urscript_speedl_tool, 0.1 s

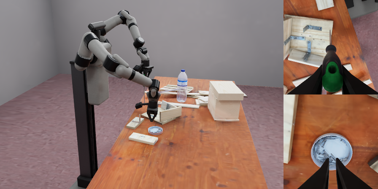R 64 763 1618, -6 100 3, 11 -2 99, 10. L 24 564 1874, 0 100 0, -79 0 62, 24. Camera 847, 0 34 94, 100 0 0

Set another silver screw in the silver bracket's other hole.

speedl(in_tool([-0.024, -0.014, 0.041, -0.01, -0.37, -0.64]), a=5) # right
rq_move(223) # right
speedl(in_tool([0.000, 0.000, 0.000, 0.00, 0.00, 0.00]), a=5) # left
rq_move(217) # left
